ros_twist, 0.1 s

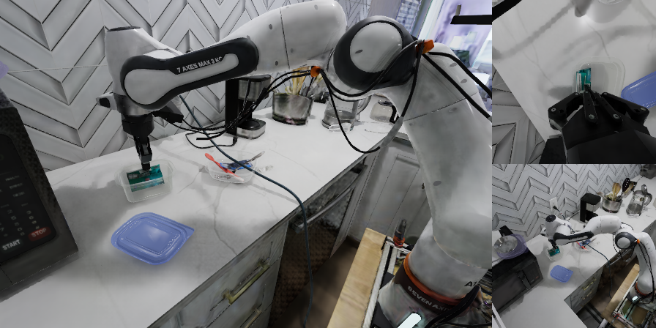R 716 202 74, 7 -2 -100, -91 40 -7, 2. Camera 155 508 446, 49 -70 -52, -80 -60 5

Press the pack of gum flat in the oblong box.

twist: {linear: {x: 0.000, y: 0.000, z: 0.000}, angular: {x: 0.00, y: 0.00, z: 0.00}}
gripper: {position: 0.000}
